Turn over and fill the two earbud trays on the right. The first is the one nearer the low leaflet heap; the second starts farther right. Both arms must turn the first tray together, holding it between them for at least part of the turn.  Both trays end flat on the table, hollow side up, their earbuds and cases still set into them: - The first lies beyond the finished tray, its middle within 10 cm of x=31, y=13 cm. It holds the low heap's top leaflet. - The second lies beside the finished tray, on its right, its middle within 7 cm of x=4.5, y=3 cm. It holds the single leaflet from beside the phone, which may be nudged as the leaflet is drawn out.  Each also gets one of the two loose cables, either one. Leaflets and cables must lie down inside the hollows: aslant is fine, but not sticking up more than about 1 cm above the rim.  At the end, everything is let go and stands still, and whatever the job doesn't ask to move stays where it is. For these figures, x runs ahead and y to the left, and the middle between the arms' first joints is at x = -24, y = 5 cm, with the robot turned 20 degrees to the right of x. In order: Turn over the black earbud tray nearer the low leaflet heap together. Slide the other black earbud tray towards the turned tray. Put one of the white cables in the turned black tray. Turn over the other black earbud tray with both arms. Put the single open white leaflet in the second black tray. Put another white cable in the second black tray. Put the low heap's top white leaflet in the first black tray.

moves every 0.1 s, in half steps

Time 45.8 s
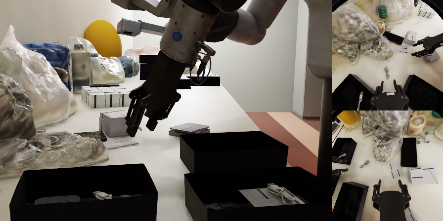C510 R485540462455583468461514591064e561490549 L489536410462585536569500573038e577474335

R433514527537470521500 Le494484493
R463518518520484510500 Le494482493
R486512507506496502500 L497498497
R496506505
R499504504e494492504
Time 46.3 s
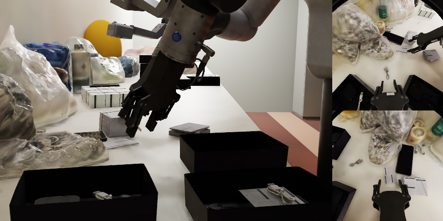C510 R478543464452584473451500587065e555488549 L489536410462585536569500573038e576472335

hold
R499502504
R497500503
R499500504
hold
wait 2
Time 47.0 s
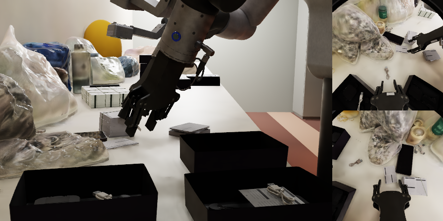C510 R478543465452584473451500587065e554487549 L489536410462585536569500573038e576472335

hold
R487508495 L497502501
R477516489 L497506503
R476524484 L483530515
R481528484500498500500 L469554524
R491530490 L467566530502502501500
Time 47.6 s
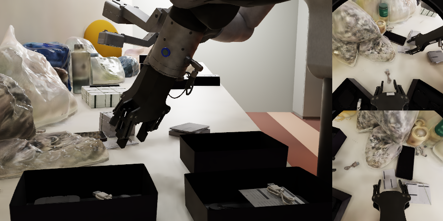C510 R473547463452584474451499587065e552489546 L484542413461585536569501573038e572475338

R498528495 L469568531
R499524502 L481554520
R500522506 L492540514
R500520506 L495528507
R500518506 L500524506
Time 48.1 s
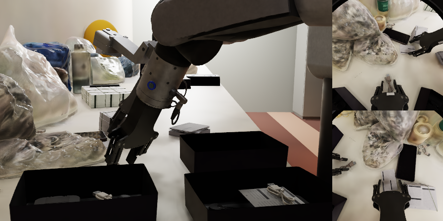C510 R472552463452583473451500587065e552489546 L480553416461584537569500572038e568479343

R503518503e495494502 L500516504
R504516501 L501512503
R501512503 L501506503
R500508500 L503504503
R500508500 L503502503
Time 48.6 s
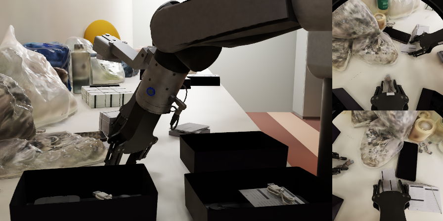C510 R472555464452584474451500587065e551488546 L480555416461584537569500572038e568479344

R501506498
R501504498
R503504499
R503504499
R503504499
R503504499
R502504501
R504504501
R504504501
R504502501503500499489 L500500500500500500486
R504502501503500499489 L500500500500500500486
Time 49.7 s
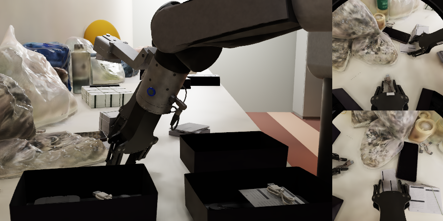C510 R472555463452584473451500587060e551488546 L480555417461584537569500572030e568480344

R504502501501500498492 L499502502500500500477
R501502503 L497502501500500500484
R501502503 L496502500500500500480
R501502503 L496502499498500499483
R504500501500500500507 L497498497498500499483
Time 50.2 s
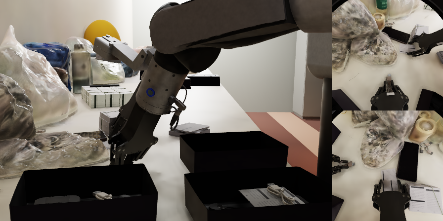C510 R472555463452584474451500587058e551489545 L480555417462585537569500572018e568479344

R505500498 L499492497500500500483
R507478494 L509458499499502502490
R509458488 L518424503500506504490
R503430486 L552410510505518509490
R497414492 L589418514507528509490
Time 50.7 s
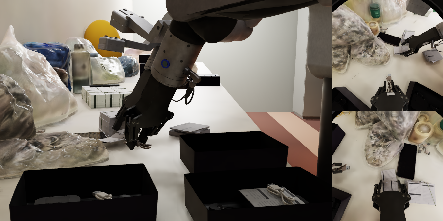C510 R475547463454585475451500587057e551488546 L489543419464583542576500565018e573474338

R491434494 L619442509505530509490
R491462494 L630456504506528507490
R497484497 L640474510507526503490
R495488496e487486506 L638482520507526503490
R495490496e486482507 L625510532506526502490
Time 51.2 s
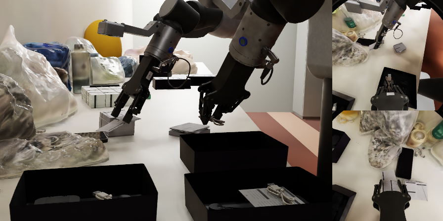C510 R474541462453584474451500587057e550486547 L522535424472578556590501544018e590464327

R494490498 L607534538506524502490
R494492498 L574558531504516500490e519522506
R497492497 L544570520501508496490e508534512
R500496496 L517558507
R499496497 L506540502
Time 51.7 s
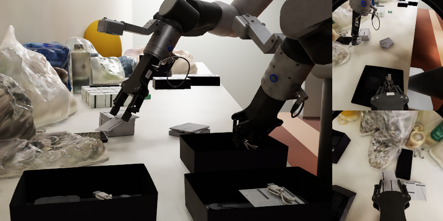C510 R474541462452584474451499587057e549485547 L535548429478577560594499535018e594468328

Re490488504 L498522499501500503516
Re490486504 L496512499501500503516
L496506499499500502514
L496502499
L496500499
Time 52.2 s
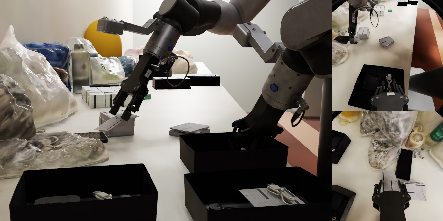C510 R474540462452584474451500587057e548484548 L536550429478577560594500535033e594469328

L494500498
L494500498
L496498499
L496498499
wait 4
L498496499
L500492500
R501496498 L495460496
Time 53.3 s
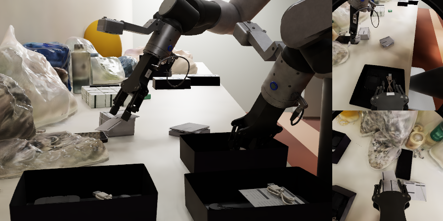C510 R474540462452584474451500587057e548483548 L535550429477577560594501535033e594468328

R503492499500498500500 L492432493501500498500
R532472491499474502500 L465422473501500496500
R560456483499452502500 L449428454502500494500
R586456461500436504500 L417454426502498494500
R600464437500428504500 L402480412506500491500
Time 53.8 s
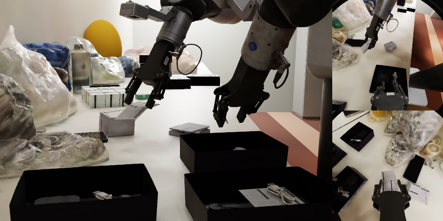C510 R488532455464583456423500563057e547475554 L525534419484576563594492533033e593461325

R607476415501430503500 L391500405508500490500
R598482405499436504500 L391508407510502491500
R603492399495434502500 L411508400513500494500
R607500405493432502500 L429504392514496497500e481516510
R597530429494438500500 L477496383509488504500e532494491
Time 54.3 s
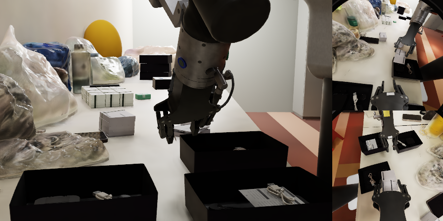C510 R515531432494580440400499508057e539472549 L505534394488569571594484531033e589461327

R585558450496444499500 L514490383506482511500
R555568476499464497500 L556486385501476513500
R526564489501482498500 L577480397496474516500
R510552497 L580482422493480512500
R509540499 L573486441494484510500
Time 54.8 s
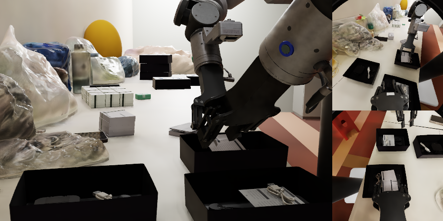C510 R525544427509579440401499484057e534474544 L517529370465566566588498548033e610445322

R504524500500500500514 L547494469496490505500
R502516501500500500513 L527502485
R501508498500500500509 L509500499
R500506500 L504500500
R501504498 L504500501
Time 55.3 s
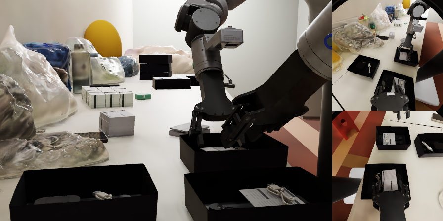C510 R525547427509579439401499484069e535475544 L522528366463567564586500551033e614439323

R500504500 L503502503
hold
hold
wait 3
R500496500
R500490500
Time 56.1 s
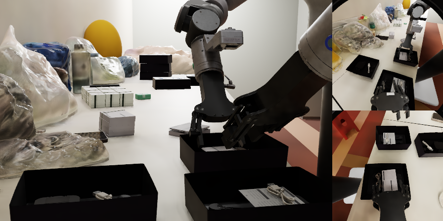C510 R525547427509579440401499485069e535475543 L522529367463567564586500550033e615439323

R500460511501504498500
R496430520501508498500
R485440550506522496500
R480464578509536493500
R465508604520552493494
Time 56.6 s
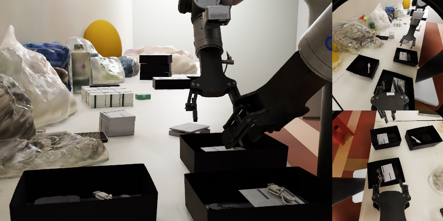C510 R522537438501583444400505506068e540469553 L522529367463567564586500550033e614439323

R454540615529560492494
R460536622533558492495
R466522624535554494500
R481504628526548495494
R498496635519544495494
